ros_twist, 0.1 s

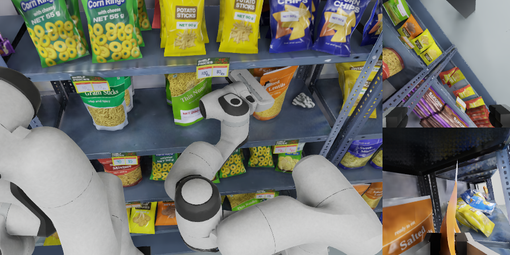R 529 -270 196, 42 -91 2, -89 -42 -17, 13. L 94 557 -30, 47 11 -88, -74 60 -32, 78. Camera -290 96 865, 67 -7 -74, -10 -99 0

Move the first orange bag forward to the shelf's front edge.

right_twist: {linear: {x: 0.002, y: 0.001, z: 0.061}, angular: {x: 0.00, y: 0.00, z: 0.00}}
right_gripper: {position: 0.010}
left_twist: {linear: {x: 0.000, y: 0.000, z: 0.000}, angular: {x: 0.00, y: 0.00, z: 0.00}}
left_gripper: {position: 0.078}
